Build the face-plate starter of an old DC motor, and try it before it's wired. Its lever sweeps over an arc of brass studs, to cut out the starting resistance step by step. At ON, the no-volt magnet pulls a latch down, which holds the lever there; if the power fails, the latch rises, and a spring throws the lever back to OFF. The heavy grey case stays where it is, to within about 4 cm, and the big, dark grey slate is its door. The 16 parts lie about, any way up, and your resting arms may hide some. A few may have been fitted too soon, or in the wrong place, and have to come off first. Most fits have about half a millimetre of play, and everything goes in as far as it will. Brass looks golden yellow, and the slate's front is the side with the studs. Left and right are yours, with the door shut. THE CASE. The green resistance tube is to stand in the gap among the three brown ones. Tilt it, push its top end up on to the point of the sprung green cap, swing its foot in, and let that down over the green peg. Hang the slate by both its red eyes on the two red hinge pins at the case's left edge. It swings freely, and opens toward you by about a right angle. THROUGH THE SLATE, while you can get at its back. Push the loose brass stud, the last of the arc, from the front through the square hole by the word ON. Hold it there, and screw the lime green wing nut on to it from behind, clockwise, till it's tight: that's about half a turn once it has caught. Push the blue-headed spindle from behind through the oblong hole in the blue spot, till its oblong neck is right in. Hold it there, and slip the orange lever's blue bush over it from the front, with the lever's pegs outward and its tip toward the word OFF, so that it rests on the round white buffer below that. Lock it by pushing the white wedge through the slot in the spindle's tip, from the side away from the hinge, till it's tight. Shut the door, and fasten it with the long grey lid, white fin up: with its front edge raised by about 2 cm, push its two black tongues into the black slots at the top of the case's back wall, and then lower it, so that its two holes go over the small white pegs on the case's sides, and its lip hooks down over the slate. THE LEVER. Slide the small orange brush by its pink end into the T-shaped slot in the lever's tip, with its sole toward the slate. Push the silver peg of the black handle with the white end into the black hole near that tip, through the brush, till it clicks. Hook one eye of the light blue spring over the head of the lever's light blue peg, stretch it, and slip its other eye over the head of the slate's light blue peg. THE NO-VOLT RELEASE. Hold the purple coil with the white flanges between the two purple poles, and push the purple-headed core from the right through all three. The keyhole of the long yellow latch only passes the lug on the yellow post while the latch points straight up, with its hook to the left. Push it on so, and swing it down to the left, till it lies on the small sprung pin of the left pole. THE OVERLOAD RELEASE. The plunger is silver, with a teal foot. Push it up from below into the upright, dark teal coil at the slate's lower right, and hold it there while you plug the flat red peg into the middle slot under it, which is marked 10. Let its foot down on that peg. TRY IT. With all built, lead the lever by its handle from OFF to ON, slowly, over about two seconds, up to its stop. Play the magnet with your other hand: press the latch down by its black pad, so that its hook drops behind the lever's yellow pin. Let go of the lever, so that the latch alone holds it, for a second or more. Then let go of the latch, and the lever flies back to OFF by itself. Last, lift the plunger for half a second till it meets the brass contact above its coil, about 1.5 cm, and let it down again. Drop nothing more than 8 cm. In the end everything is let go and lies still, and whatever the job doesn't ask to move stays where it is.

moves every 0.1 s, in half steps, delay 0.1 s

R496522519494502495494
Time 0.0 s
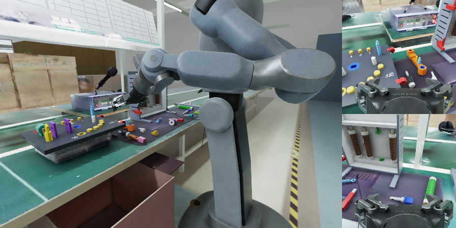C513 R548537562423558528534501594103e668492476 L453540431449558563579502561104e578504357

R493546539486502490493
R491554550485502489495
R495536535491502494500e511496575
R492534535492502491493e512484584
R493552539488502482493
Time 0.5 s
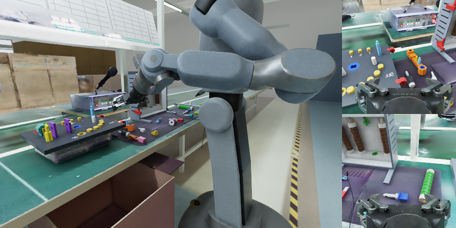C513 R546546570428565523536508593096e668495494 L453540431449558563579502561104e578504357

R490546546490504485495
R487540548494506477491
R485540552495510467492e489370714
R474530547492510464488e449368715
R471524542489512466492
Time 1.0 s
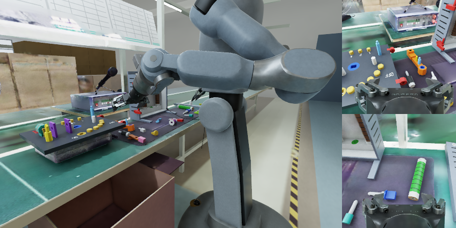C513 R541557582445581521545508589083e666479532 L453540431449558563579502561104e578504357

R462510548491514470488
R460504552490516471492e388432623
R478496542496510483495e430458568
R480500541490514478492e424462562
R476498550489516476492
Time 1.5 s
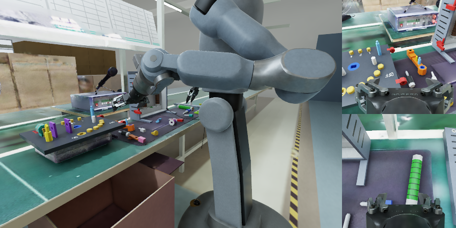C513 R534561589465592517556506583070e645462563 L453540431449558563579502561104e578504357

R480498545489514476495e400434566
R489498558487516470492e377406572
R496496568488518465493e356376573
R507492580488518462495e347360567
R518482592495518465500e368362552
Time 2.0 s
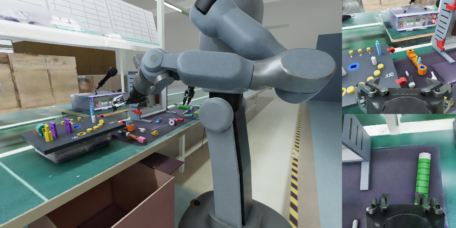C513 R528565585474596506559511580059e631456572 L453540431449558563579502561104e578504357

R531474608501518466492e374356539
R534470610503518469492e385360523
R531474595503514476495e394378512
R519482570502510482500e409408502
R509496538498506487500
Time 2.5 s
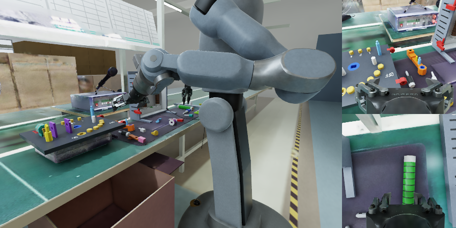C513 R531564597494600502567503574051e607435579 L453540431449558563579502561104e578504357

R504504517496504491500
R505502514
R503500508
hold
hold
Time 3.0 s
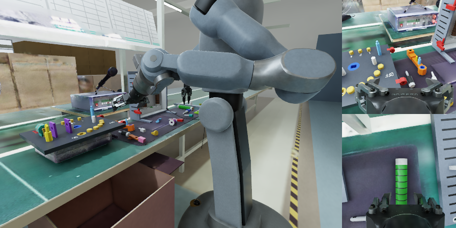C513 R532565600499600500569501572051e595428579 L453540431449558563579502561104e578504357

hold
R492522506502498499500
R485546510503498498500
R490550507
R497542507e451506500
R499524506502500499460e463496496
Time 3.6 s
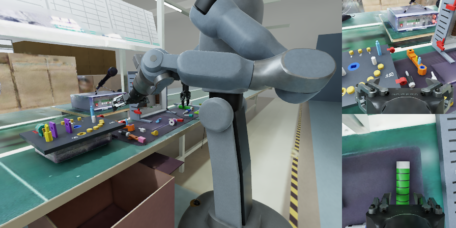C513 R530572601500600501569499573051e589431579 L453540431449558563579502561104e578504357

R503506505502500496460
R501502502502500499461
R502502499500500500471
R502502499500500500471
R502502499500500500471
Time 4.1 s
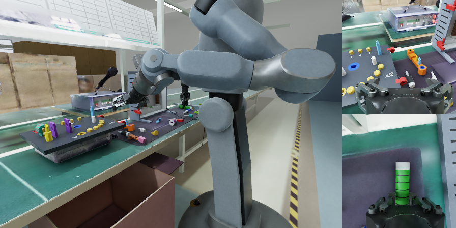C513 R529574602501600502569498573030e585430579 L453540431449558563579502561104e578504357

R502478499
R502456499
R497442502
R497444499e506454488
R499468498e496466491
R498488501
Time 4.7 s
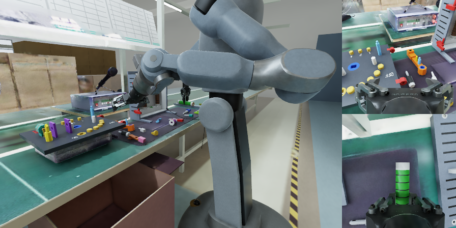C513 R530564602501600502569498572030e589424577 L453540431449558563579502561104e578504357

R500498500
hold
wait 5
R498470470509498513490
R500440440520494525490
R502428408520492530490
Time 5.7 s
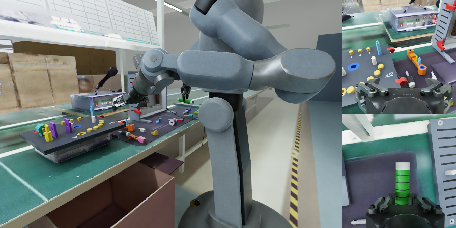C513 R530559600494599509569498573030e595420576 L453540431449558563579502561104e578504357

R502430401519492531490
R501430402519492531490e628506470
R499428406519492531490e624528465
R497428407520492530490
R495430409520492530490
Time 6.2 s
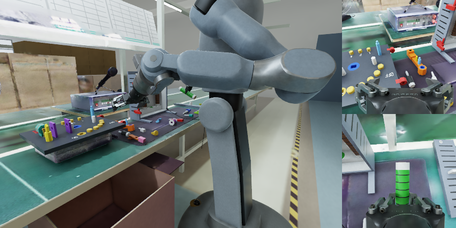C513 R530540581467590528565499576030e627421569 L453540431449558563579502561104e578504357

R483448415520492530490e537510484
R472468424522492529490
R462506438520492522490
R452532451515494519490e404556561
R454538471516498516490e345508568
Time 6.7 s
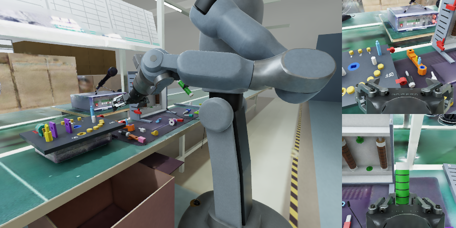C513 R523531565445572543560498580030e632432569 L453540431449558563579502561104e578504357

R442546462516494516490e311514564
R443550459511494516490
R444546468511496516490
R466530482506498508490
R464528483505498511490e472576505
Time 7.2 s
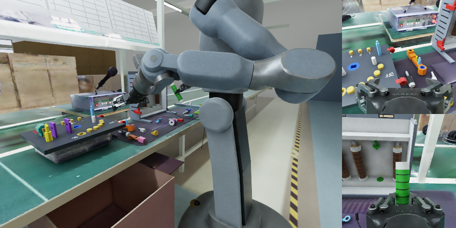C513 R509539558433556549558497582030e595440580 L453540431449558563579502561104e578504357

R447524483511500519490e468602503
R448538480510500518490
R461526486505498511490
R462524490506500513490e489574491
R445524484511500519490e489600484
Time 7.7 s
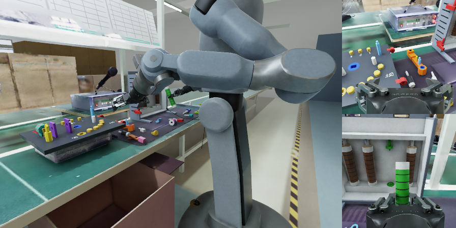C513 R497544553425543551556499583030e583458580 L453540431449558563579502561104e578504357

R443536481511500519490
R463524492506500513490
R466512511e522540492
R461504522502500503490e540536494
R466504528
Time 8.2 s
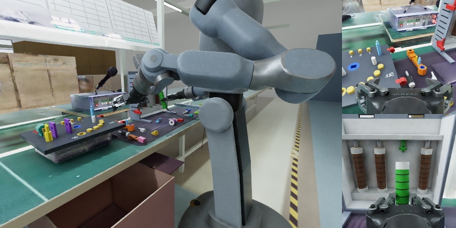C513 R484548551420531552555500584030e581475576 L453540431449558563579502561104e578504357

R482504520
R483498514e528524495
R480498514e536530492
R488502521
R489500515
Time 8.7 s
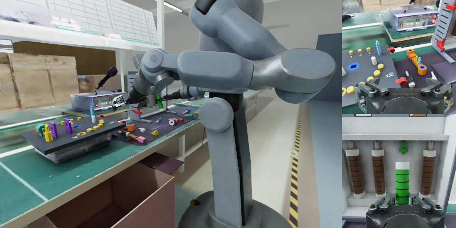C513 R479549554420530552555500584030e587480575 L453540431449558563579502561104e578504357

R489498512e515516494
R488496511e520520494
R493502515
R492502513
R492500510
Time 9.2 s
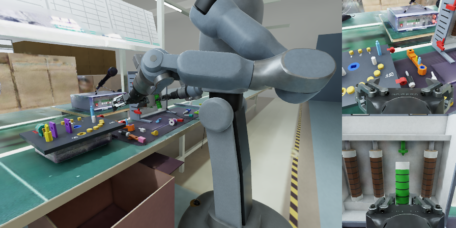C513 R476549557420530552555500584030e590482575 L453540431449558563579502561104e578504357

R495498506e507510495
R497496502e509510496
R502500503
R501500504
R501498504
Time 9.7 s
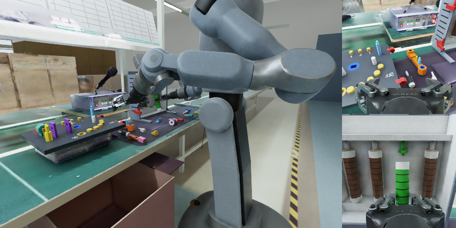C513 R475549557420530552555500584030e590483574 L453540431449558563579502561104e578504357

R501500504
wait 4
R488500508499498503490
R474500515499496503490
R470500523498496501490
R467496523
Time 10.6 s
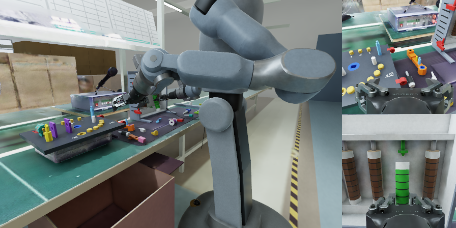C513 R472549559419530550553502585030e591483574 L453540431449558563579502561104e578504357

R481486518501498502490e507500500
R490480507e513502501
R498480501501500502490
R498478497
R497476499502500503490
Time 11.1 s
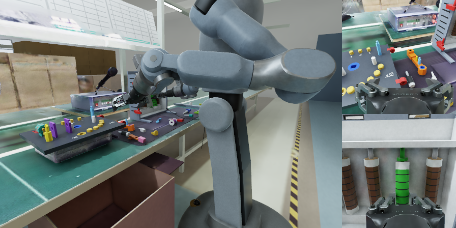C513 R468546562418528550552502585030e592482575 L453540431449558563579502561104e578504357

R496472501
R492476503504500509490
R489480505507500514490
R486494507511500516490
R485500510512500518490
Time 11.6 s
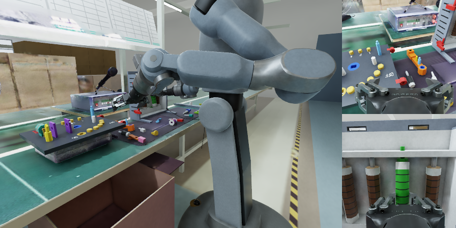C513 R467541563416520551552502585030e592483574 L453540431449558563579502561104e578504357

R485502510514500520490e501546477
R485502510514500520490e506552474
R490508507509500513490
R493510505505500507490
R496504501
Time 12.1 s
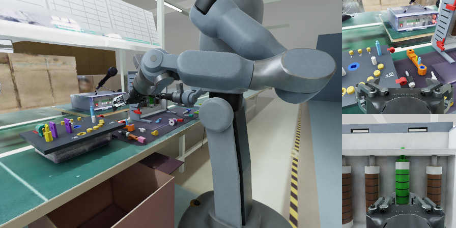C513 R464542565414502551551500586030e591492570 L453540431449558563579502561104e578504357

R497506499e514524485
R497506499e517528483
R500512500
R497504499
hold
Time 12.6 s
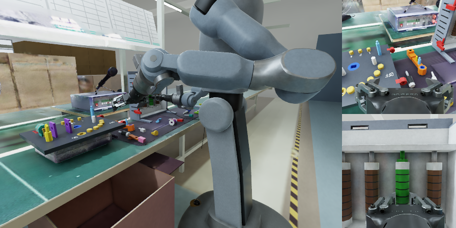C513 R464544565414501551551500586030e593496568 L453540431449558563579502561104e578504357

Re504508495
Re504508495
hold
hold
hold
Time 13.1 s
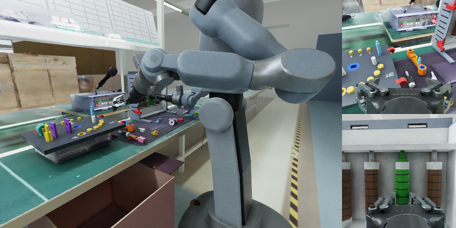C513 R464544565414501552552501586030e594497567 L453540431449558563579502561104e576504357

R499500498501500502514 L484486484512498489494
R499500498501500502512 L468472468526496477494
R520500486500500500510 L451468454529492478490e439500457
R545502477 L453472452527492476493e443482445
R556506469e553518485 L462484448525494473490
R555506467e560522481 L465484453526492475493
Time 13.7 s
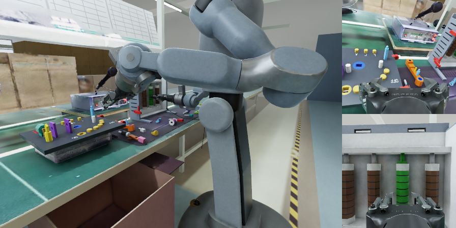C513 R468543562414500551551500586040e597497567 L445532425458551575575472560093e566504349

R562506467 L477498455523490474490
R565504465 L488508462523492474493e480456460
R543504475 L493510473515494483495
R544506472e548514479 L501518477511496485492
R556500469e561516472 L508516483519496482493e495468479
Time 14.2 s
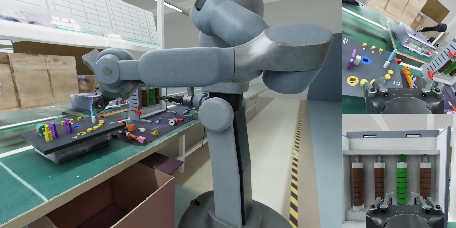C513 R481543554414500551551500586040e608500564 L441530417462542583563447556081e559495339

R561510468 L508518483519494482495e493458473
R533504485 L517532479517492479493
R511500495 L525538480522492472494
R504500499e520510486 L530542480526490470490e501476487
R504502499e522512482 L527542479527490472493e495466482
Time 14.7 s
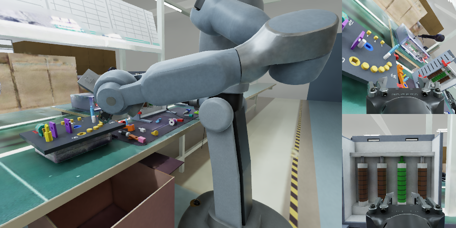C513 R489543549414500551551500586040e616502560 L446535414464531588548425546071e559490336

R506504501 L527550479524490471490
L519546482525488473493
L511540488527486476490e487498495
L503538491529484478493e479494490
Re517510486 L497542495526484477489
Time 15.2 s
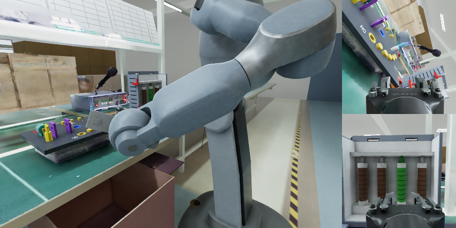C513 R489544549414500552552500586040e618503559 L450544410460517590524407528057e558488335

Re519510485 L486538497527482479492
R502502503 L475530503525482483490e482522505
L475528503520482486493e476508497
L482524505514486488495
L491516504508492494500
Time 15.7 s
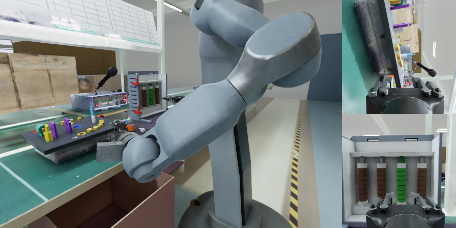C513 R489543549414500552552501586040e620504557 L445552410448505585506401509044e554492336

L491510504508494497494e474490487
Re512508489 L487508502508494494494e465484481
Re511508488 L495514503507496493500
L494514502507494495500
L492510503507494495500e476492490
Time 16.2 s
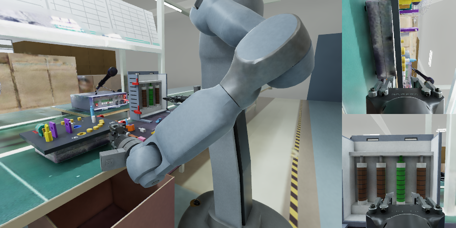C513 R490544550414500552552500586040e621504556 L442554411443501582502400502037e550492335

L491508501507494495500e467484484
L495510503505496494500
L498510501504496495500
hold
Le485492493
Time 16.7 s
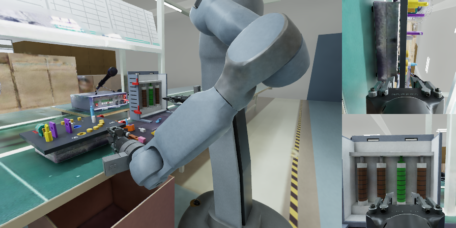C513 R489544550414500552552500586040e622505556 L441555411440499580498400497037e547492334

Le485492493
hold
hold
hold
hold
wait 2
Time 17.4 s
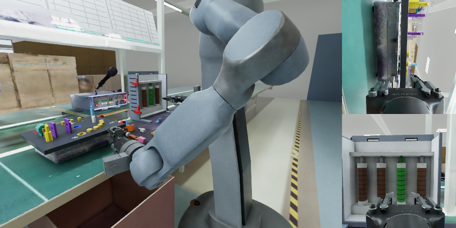C513 R489544550414500552552500586040e622505556 L441556411439499580498400497037e545491333

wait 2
L477500513
L457500525
L457494532
L470496530e466506499
L486500519500500500463e473498497
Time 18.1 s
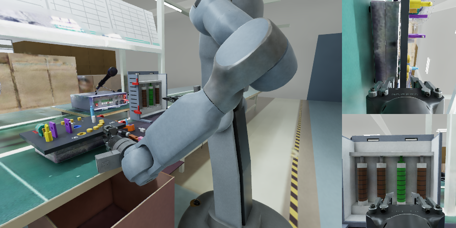C513 R489544550414500552552500586040e622505556 L434556415439499579498400497037e541494334

L495498511501502502463
L499500503500500500475
L499500503500500500487
L501500502500500500487
L501500502500500500487
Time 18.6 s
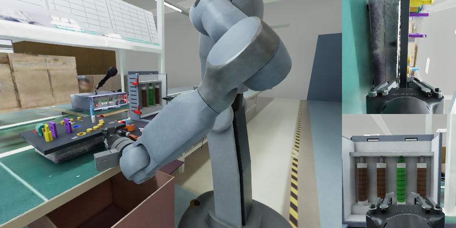C513 R489544550414500552552500586040e622505556 L432556417439499579498400497014e539493333

L501476502
L501452502
L498436501
L495430503
L496430505e494450477
L499432506e494448477
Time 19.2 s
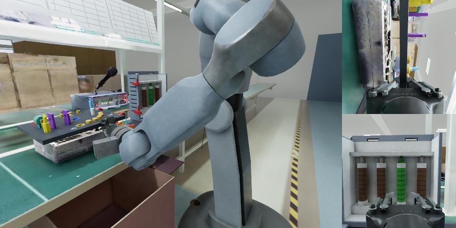C513 R489544550414500552552500586040e622505556 L433545417439500579497400498014e541486330

L500456507
L501480504
L497492502
L496490501
L496490501
L496490501
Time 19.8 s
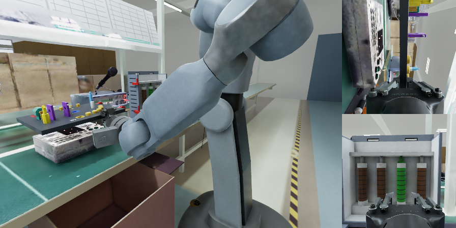C513 R489544550414500552552500586040e622505556 L433539417439500579497400498014e540480327

L497492502
L498494501
L498496501
hold
hold
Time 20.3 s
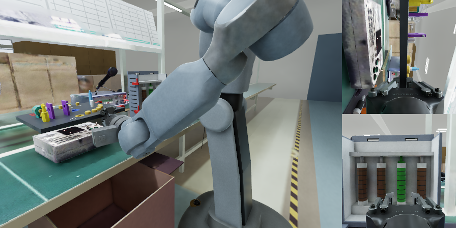C513 R489544550414500552552500586040e622505556 L433538417439499579498400497014e540480327

hold
L506490513497510514490
L515480526494520526490
L516480530492522530490
L517484527492520527490
L515484529492520527490
L517482527492522530490
